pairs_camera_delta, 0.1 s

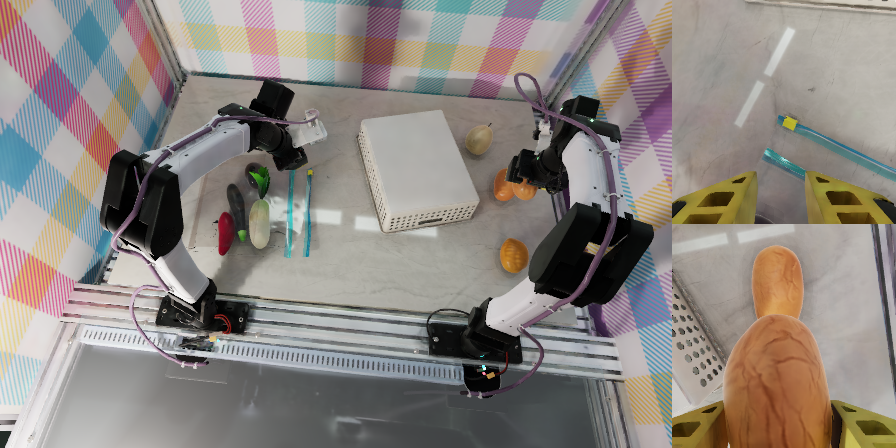R 436 -97 856, 9 19 98, 96 25 -13, 51. L -91 -170 905, 33 5 94, 40 90 -19, 25. Camera 860, 2 -47 -88

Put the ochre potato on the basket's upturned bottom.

R: position x=-59 y=-36 z=-6 rotation rx=-0.5 ry=-3.1 rz=-3.9 grip=-42 | L: position x=-43 y=+14 z=+4 rotation rx=-14.4 ry=-11.3 rz=-20.3 grip=-1
